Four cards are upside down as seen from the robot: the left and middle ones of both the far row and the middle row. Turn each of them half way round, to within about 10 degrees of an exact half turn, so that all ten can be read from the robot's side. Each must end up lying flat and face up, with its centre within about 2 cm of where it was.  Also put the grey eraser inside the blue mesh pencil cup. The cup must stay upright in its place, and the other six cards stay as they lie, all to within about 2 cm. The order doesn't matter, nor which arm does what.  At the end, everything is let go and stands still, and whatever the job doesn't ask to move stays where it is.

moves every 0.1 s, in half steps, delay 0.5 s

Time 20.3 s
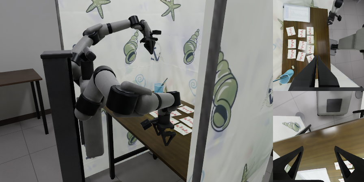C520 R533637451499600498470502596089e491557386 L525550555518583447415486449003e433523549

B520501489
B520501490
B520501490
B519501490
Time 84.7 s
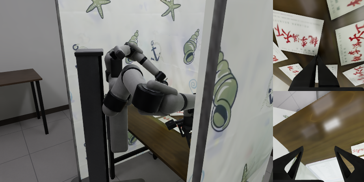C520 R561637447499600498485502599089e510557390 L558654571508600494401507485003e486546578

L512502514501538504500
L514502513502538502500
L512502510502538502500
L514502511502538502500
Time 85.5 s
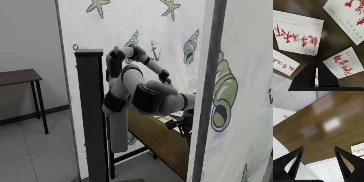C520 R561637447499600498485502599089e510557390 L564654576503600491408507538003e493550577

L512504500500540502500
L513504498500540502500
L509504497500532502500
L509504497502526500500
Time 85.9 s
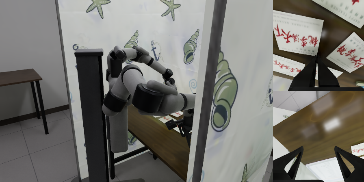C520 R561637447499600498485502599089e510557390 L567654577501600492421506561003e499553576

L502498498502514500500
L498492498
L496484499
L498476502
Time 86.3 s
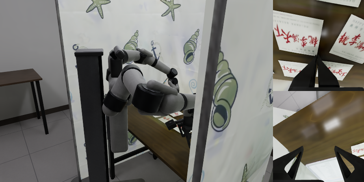C520 R561637447499600498485502599089e510557390 L570654577499600492440506580003e505556574

L496478501
L500482502
L500488502
L498490502
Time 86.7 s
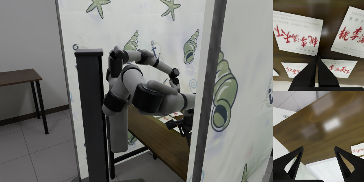C520 R561637447499600498485502599089e510557390 L571654577498600493447506585003e507557573

L499488504
L500488502
L500490502
L500494502
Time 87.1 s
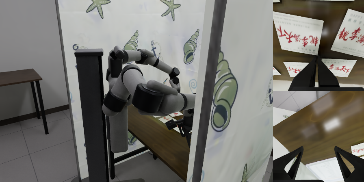C520 R561637447499600498485502599089e510557390 L571653577498600492448505585003e507556573

hold
hold
hold
hold
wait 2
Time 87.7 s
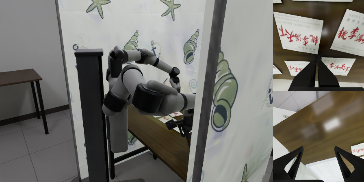C520 R561637447499600498485502599089e510557390 L571652577498600493448505585003e506556573

L491486517500504498500
L484472536501508496500
L480470559503510492500
L478474569504510490500
L480480559504508490500
L478488557502508490500
L480496555502510490500
L481500554501510492500
L484506532501506496500
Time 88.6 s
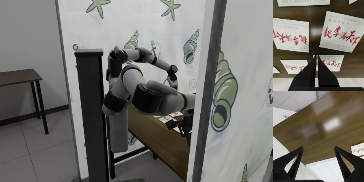C520 R561637447499600498485502599089e510557390 L566649585499600495453504588003e503554575

L492506521501504496500
L496504522501506494500
L496506526501504494500
L496504522499502494500
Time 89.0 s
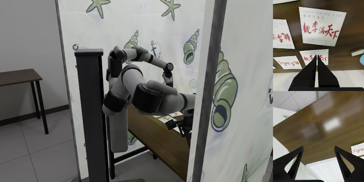C520 R561637447499600498485502599089e510557390 L562646597505600498460504591003e498553578

L502502513
L505506507
L508510503
L508514501
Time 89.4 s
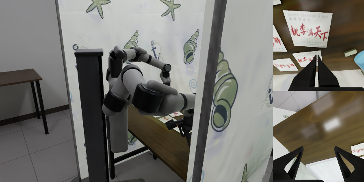C520 R561637447499600498485502599089e510557390 L559647602506600498464504593003e496554579

L508510499
L508508499
L508508501
L508506501
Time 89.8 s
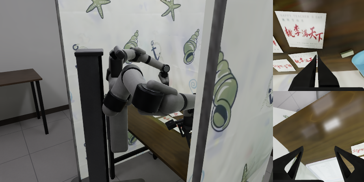C520 R561637447499600498485502599089e510557390 L557649605507600498464505593003e495554580

L508502501
L508500503
L508500503
L506498501
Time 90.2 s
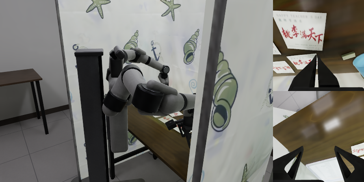C520 R561637447499600498485502599089e510557390 L557651605507600498464505593003e495555580

L504498501
L504498501
hold
hold
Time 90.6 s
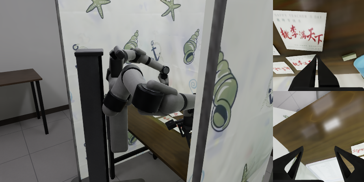C520 R561637447499600498485502599089e510557390 L557651605508600498464505593003e495556580

hold
L499504496
L497510493
L495512493
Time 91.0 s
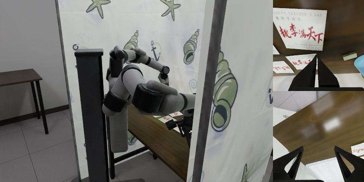C520 R561637447499600498485502599089e510557390 L558651605508600498464505593003e495556580

L495512493
L495512495
L495510495
L495510495
L497508495
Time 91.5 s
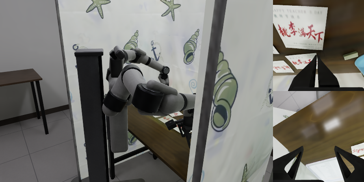C520 R561637447499600498485502599089e510557390 L559652605510600498464505593003e496556580

L495508495
L495506495
L495506495
L495506495
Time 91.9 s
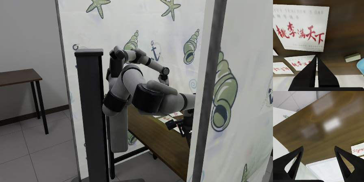C520 R561637447499600498485502599089e510557390 L559653605510599498464506593003e496557581

L495504495
L495504495
L495504495
L497504495
L497504495
L495504495
L496504497
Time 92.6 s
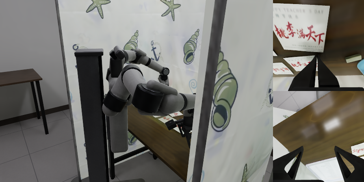C520 R561637447499600498485502599089e510557390 L559654605510599498464506593003e496557581

L496504497
L494504497
L494504497
L497504493500494502500
L499504492500486502500
L504504487500472502500
L505504483500464502500
L507504481500462502500
L505502481498462502500
L506504479498462502500
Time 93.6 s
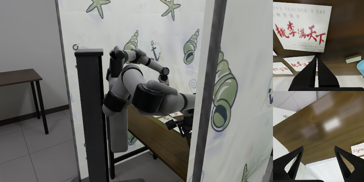C520 R561637447499600498485502599089e510557390 L559654605510599498461505592003e495557581

L504504478500462502500
L506502477500462502500
L504502476500462502500
L504504476500462502500
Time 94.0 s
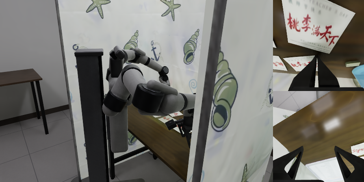C520 R561637447499600498485502599089e510557390 L561654602510599501439506579002e494555581

L504502476500462502500
L506502477498462502500
L508502477498462502500
L508502479500460502500
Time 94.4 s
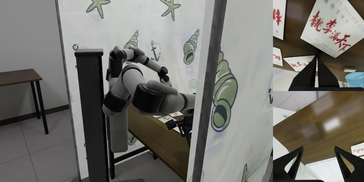C520 R561637447499600498485502599089e510557390 L564654598510599503419506558002e492554581

L510502477500462502500
L515502474498464502500
L517502474498464500500
L521502473498462500500
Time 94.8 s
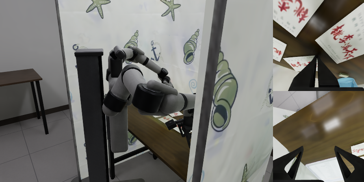C520 R561637447499600498485502599089e510557390 L566654594509599505406506533002e491553580

L523502472498464500500
L525502474498464502500
L524502478498462502500
L522504481498468500500
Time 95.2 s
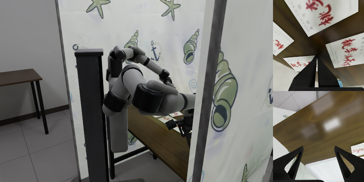C520 R561637447499600498485502599089e510557390 L568654592507599508400506504002e492552580

L519502487500476500500
L509498495500486500500
L507492497
L504484501
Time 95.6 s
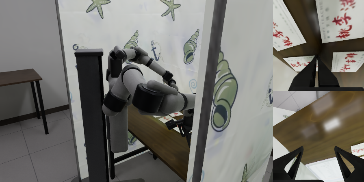C520 R561637447499600498485502599089e510557390 L572654588504600509403506476002e496553578

L506474503
L505470509500512498500
L502470513500522498500
L500470524501532496500
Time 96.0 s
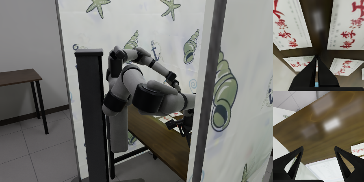C520 R561637447499600498485502599089e510557390 L574654585502600509407505463002e499554577

L497468530501536496500
L497466532503538496500
L498466534503538496500
L498472536503538496500
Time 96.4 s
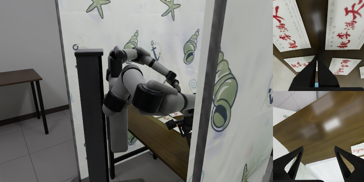C520 R561637447499600498485502599089e510557390 L574653584501600507406503467002e499553577

L495478538505538497500
L494482533505538497500
L497486532503538496500
L496486534501536496500
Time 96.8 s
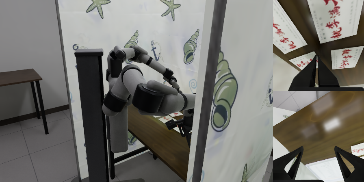C520 R561637447499600498485502599089e510557390 L572650586503600505400504493002e494551578

L496488534501536496500
L499488530501538494500
L501486529501538494500
L499486528503538496500
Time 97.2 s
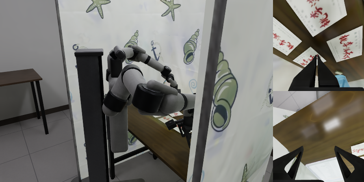C520 R561637447499600498485502599089e510557390 L570648590504600505402503521002e492551579

L497488528503538496500
L498488524501538496500
L500488522500538498500
L498490524500538498500
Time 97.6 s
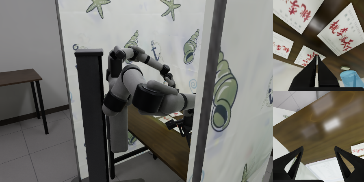C520 R561637447499600498485502599089e510557390 L567648595506600503412504547002e492552580

L498492522500538498500
L496496522500538498500
L496496522500538498500
L495496519498532500500
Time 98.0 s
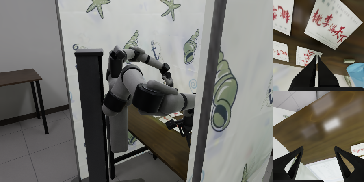C520 R561637447499600498485502599089e510557390 L565648600507600502427504569002e494554580

L495494517500524500500
L500498512500512498500
L503502507
L503504505
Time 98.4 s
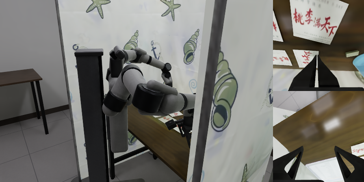C520 R561637447499600498485502599089e510557390 L564648603508600500449504586002e497556580

L505500505
L507498505
L507498505
L507496505
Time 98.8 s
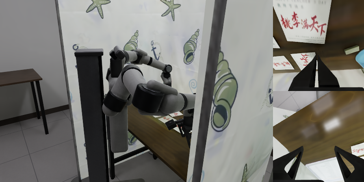C520 R561637447499600498485502599089e510557390 L562650606508600498462504592002e498558581

L507492505
L507488505
L507488507
L507488507
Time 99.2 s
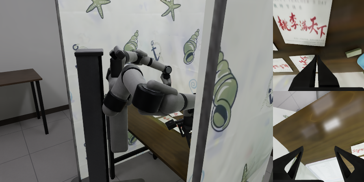C520 R561637447499600498485502599089e510557390 L562652605507600498462505592002e498559581

L507488507
L507488505
L504492503
L504494503
L504496503
L502496502
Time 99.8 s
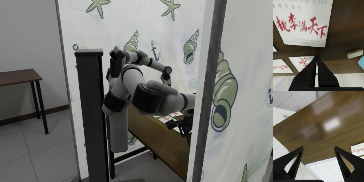C520 R561637447499600498485502599089e510557390 L562653605507600498462505593002e499560581

hold
hold
L501504496
L501508492
L502512488
